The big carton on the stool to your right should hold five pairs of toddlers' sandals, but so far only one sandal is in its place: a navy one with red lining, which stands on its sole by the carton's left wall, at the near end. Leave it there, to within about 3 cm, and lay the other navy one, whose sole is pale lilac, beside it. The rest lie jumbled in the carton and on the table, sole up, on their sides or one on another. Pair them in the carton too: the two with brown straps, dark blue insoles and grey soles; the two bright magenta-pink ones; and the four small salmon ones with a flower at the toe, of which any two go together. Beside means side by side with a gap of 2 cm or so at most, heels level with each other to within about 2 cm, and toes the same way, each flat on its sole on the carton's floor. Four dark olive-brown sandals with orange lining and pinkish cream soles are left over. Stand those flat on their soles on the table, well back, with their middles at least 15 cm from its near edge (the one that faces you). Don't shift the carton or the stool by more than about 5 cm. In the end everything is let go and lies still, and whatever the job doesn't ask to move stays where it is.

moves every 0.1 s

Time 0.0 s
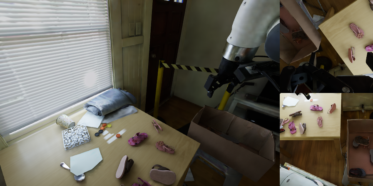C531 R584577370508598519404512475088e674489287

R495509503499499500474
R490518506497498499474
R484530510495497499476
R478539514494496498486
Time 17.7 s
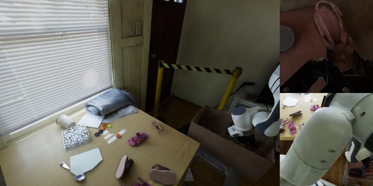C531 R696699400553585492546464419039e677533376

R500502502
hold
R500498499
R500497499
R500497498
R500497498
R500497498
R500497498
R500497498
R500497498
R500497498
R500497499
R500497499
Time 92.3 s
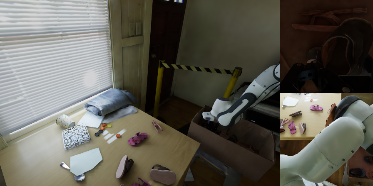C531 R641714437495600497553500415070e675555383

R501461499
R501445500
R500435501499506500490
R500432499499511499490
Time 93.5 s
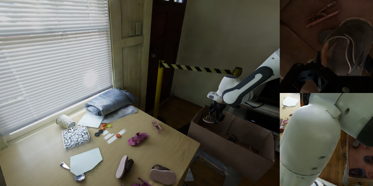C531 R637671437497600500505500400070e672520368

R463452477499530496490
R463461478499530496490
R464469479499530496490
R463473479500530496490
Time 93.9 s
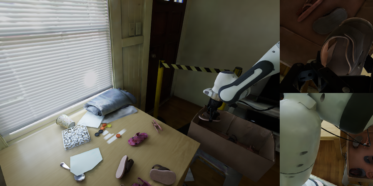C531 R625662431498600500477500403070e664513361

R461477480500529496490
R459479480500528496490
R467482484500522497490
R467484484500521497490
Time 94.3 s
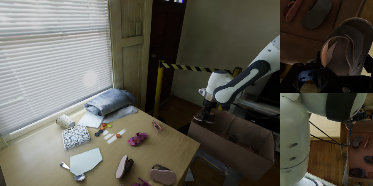C531 R614660426500600501456501410070e657511358

R466485484500521497490
R467486485500520497490
R462487484501520497490
R459487484501521497490
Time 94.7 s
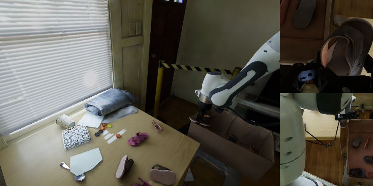C531 R603660420502600501438502421070e651511355

R460487486501520498490
R458487486501521498490
R456488486500522497490
R459489488500520497490
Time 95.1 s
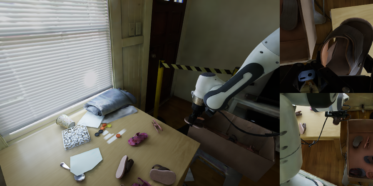C531 R591659414503600502424504435070e644511351

R456490488500521497490
R454493488501522498490
R457495489501520498490
R455498488501521498490
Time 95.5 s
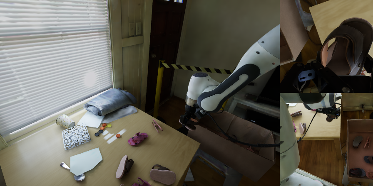C531 R580657409504600504414505450070e638512348

R453499487500522497490
R458499490500520497490
R455500489501521497490
R454501489501523498490
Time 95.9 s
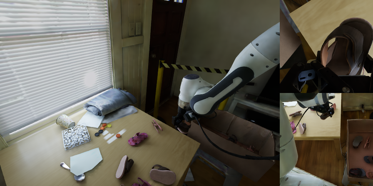C531 R568657404505600504406506468070e632514345

R461502491501520498490e479515498
R458503489501521498490
R457504489501524497490
R464503492501519497490
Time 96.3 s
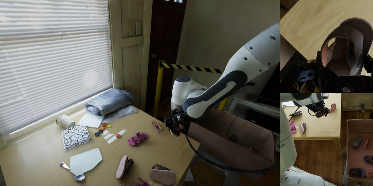C531 R558658400506600505401507487070e626517344

R460505490501519497490
R458507488501519498490
R456508488501519498490
R453511486501519498490
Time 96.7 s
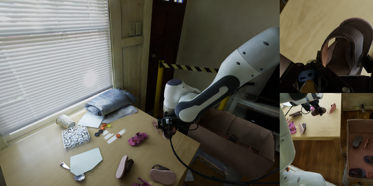C531 R548661396507600505400507504070e620522341

R452514485501519497490
R450516485501520497490
R462512490501515497490
R462515491501516498490
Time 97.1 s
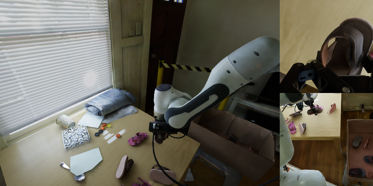C531 R536665391509599506402507519070e613529339

R462518491502518498490
R462520490502519498490
R460522488502520498490
R462521487501519498490
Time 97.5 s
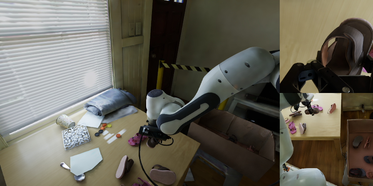C531 R528670387510599507407507536070e607537337

R465519489501517498490
R472514493501513498490
R476511495501511498490
R480509495500510498490
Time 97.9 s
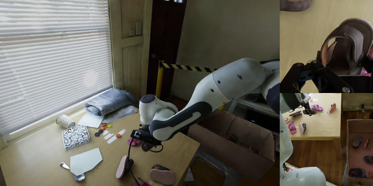C531 R521675385511599507411506546070e603545335

R482507495500510498490
R484506495500509498490
R485505495500508498490
R488504495499506498490
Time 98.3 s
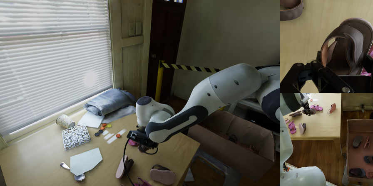C531 R517677384511599507414506551070e602549334

R488504494499506498490
R489504494499506498490
R489504494500507498490
R491502495500506498490
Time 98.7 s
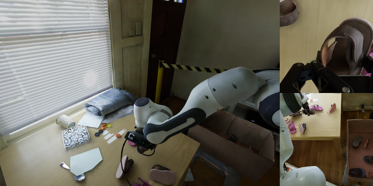C531 R515678384511599508416506554070e601552334

R493501495499505498490
R495500496499504498490
R496499496499503498490
R497499496499503498490
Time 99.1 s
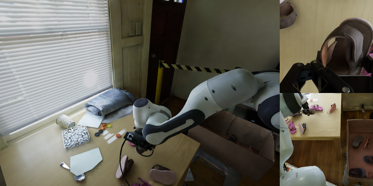C531 R515679384512599508416506555070e600553334

R497499496499503498490
R497499496
R498500498
hold
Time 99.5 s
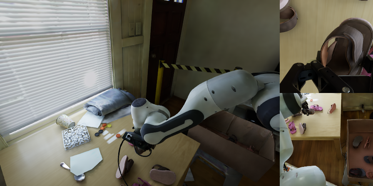C531 R514678382513599507418507556070e600555333

hold
hold
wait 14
R501507499
R502515500
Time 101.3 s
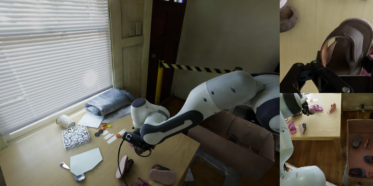C531 R514679383514599507418507557070e600556333

R502523500
R502528500
R499525501
R495522503
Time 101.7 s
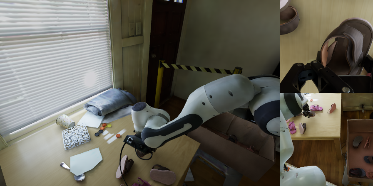C531 R517684382516599506418510557070e599558333

R493519504
R491517504501500503490
R491517504500500503490
R492515504500500503490
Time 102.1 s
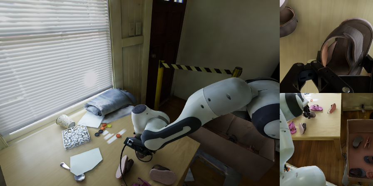C531 R517687382516599506418510557070e599561333

R492515504500500503490
R492515504501500503490
R492516504501500503490
R492514504501500503490
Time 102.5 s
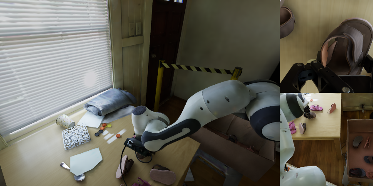C531 R517690382516599506418510557070e599562334

R492511504501500503490
R492509504
R492507504
R492507504500500503519
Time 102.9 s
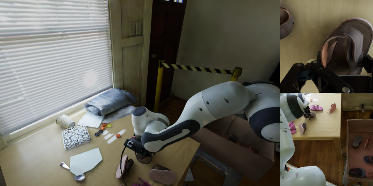C531 R516691382515599506418509556070e599563334

R493507504500500503519
R494507503500500502519
R496506501500500501512
R497504499
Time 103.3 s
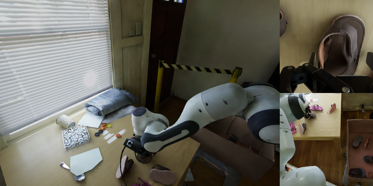C531 R515692383514599507418507557088e599565334

R498502498
hold
hold
R501498500
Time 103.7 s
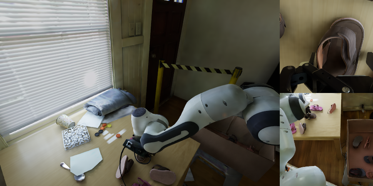C531 R514693383513599506418507557088e599566334

R502498500
R502499500
R502499499
R502499499
R502499499
R502499499
R502499500
R502499500
R502499500
R502499500
R502499499
R502499500
R502499500
R502499499
R502499499
R501498500
R501498500
R501498500
R501498500
R501498500
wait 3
R500491499
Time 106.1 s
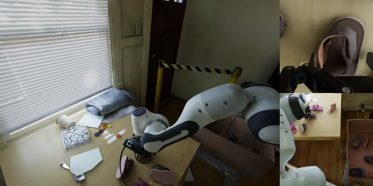C531 R514692383513599506418507557088e599565334

R499482499
R497467496
R495455494
R491453486501497503484
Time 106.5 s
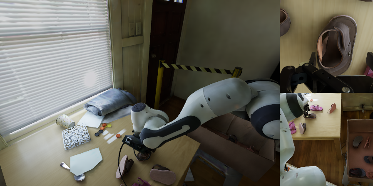C531 R513684383512599506418507557087e599560334

R489455479502495507484
R486460470505491512487
R483464465507488516500
R483470461509487517500
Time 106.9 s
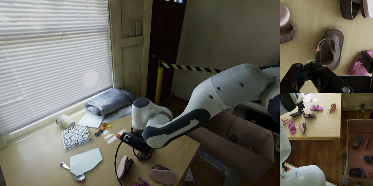C531 R506672375500599511414495551072e601546329

R484473459509486517500
R490480469507489514500
R488485470508491514500
R484488472509491514500
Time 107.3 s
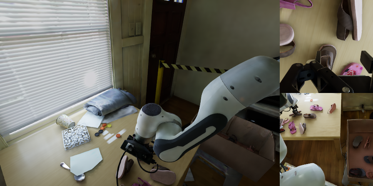C531 R501666363484598516410479539072e602537323

R484491477509492513500
R482495476508493512500
R482497479508494511500
R482498483508495511500
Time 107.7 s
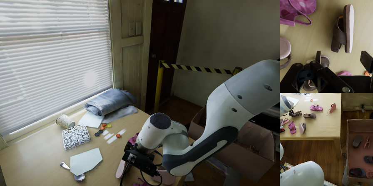C531 R498666354473594520410468531072e602535317

R484498488506496509500
R485500491506496508500
R484500493505496507500
R484501495505497507500
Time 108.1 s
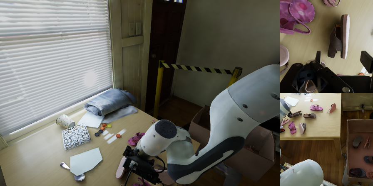C531 R496665350468592523411462526072e601534312

R484502495505497507500
R484503496505497507500
R483504495505497506500
R483505495504497506500
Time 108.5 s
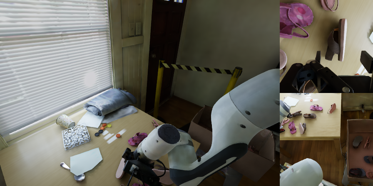C531 R495665348464590524412459524072e600535309

R483504496504497506500
R485504499503498505500
R487503501503499504500
R487502502503499504500
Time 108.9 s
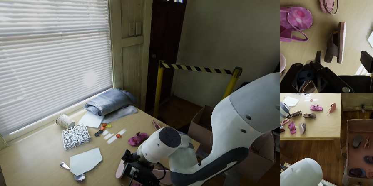C531 R494666346463589525413457523072e600536307

R487502503503499504500
R487502502502498504500
R489503501502499503500
R490503501
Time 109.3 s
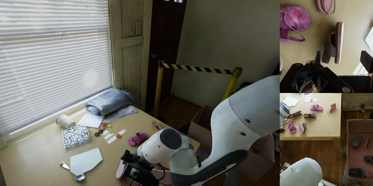C531 R493666347460588526413455521072e599537307

R492501502
R494500501
R497499501
hold
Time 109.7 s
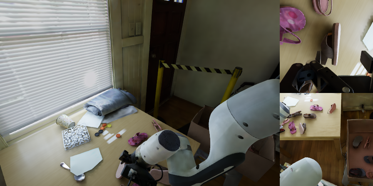C531 R491666347459587527414453521072e598539306

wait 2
R502500500
R502500500
R502500500
R502500500
R502500500
R502500500
R502500500
R502500500
R502500499
R502500499
R502500499
hold
R499508501501501499494
R496516504503503498494
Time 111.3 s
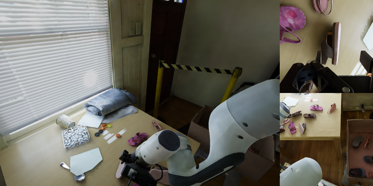C531 R491667347460587527414454521069e598540306

R492526506505504497500
R486532508507505497500
R482533507506504499500
R480531507505502500500
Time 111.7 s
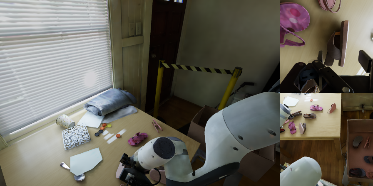C531 R491674349464588532413456523066e596546303

R480528507503501501500
R481524508
R484518507
R485515506
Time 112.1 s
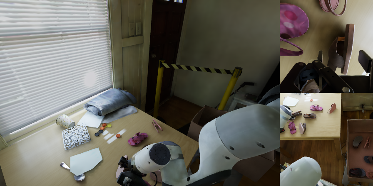C531 R489681351464587533413456522066e594553303

R486514505
R487513504
R488513503
R489511502
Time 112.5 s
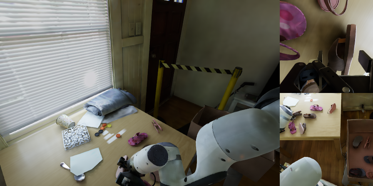C531 R487683352464587534413455522066e594557304

R490511502
R490512502
R490512501
R491510500
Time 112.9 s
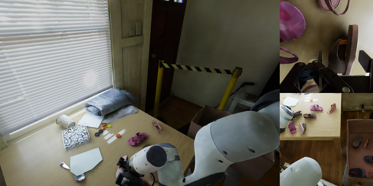C531 R487685353464587534413455522066e593559305

R491508499
R492506499
R492504498
R493504498
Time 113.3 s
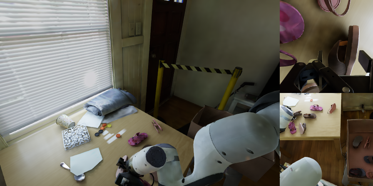C531 R486686353464587534413455522066e593561305

R494504498
R495504498500500500460
R496504498500500500460
R498502498500499500460
